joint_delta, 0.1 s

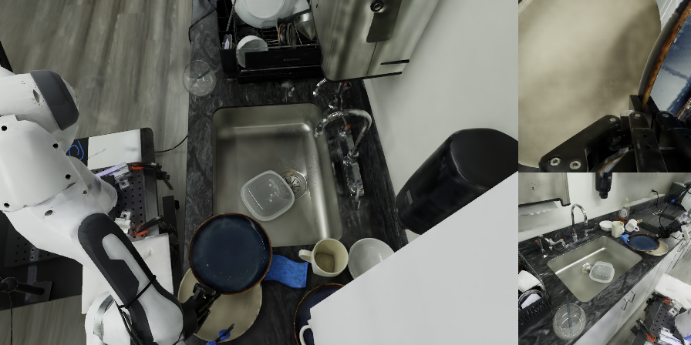R joints -29 19 -38 -121 59 107 -66, 367 -394 93, 55 44 -71, 35 65 68, 7. Camera 464 -521 974, 8 44 -89, 98 -20 -1

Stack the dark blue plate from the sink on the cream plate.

R478449487441529553526493
